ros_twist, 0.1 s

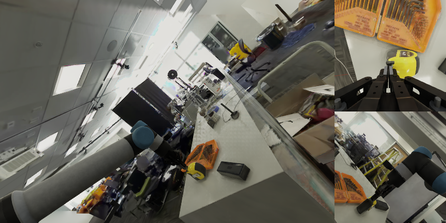R 531 206 106, 0 0 -100, 35 -94 0, 1. Camera 295 -435 386, 54 84 -7, 52 -40 -75

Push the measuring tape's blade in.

twist: {linear: {x: 0.000, y: 0.000, z: 0.000}, angular: {x: 0.00, y: 0.00, z: 0.00}}
gripper: {position: 0.000}
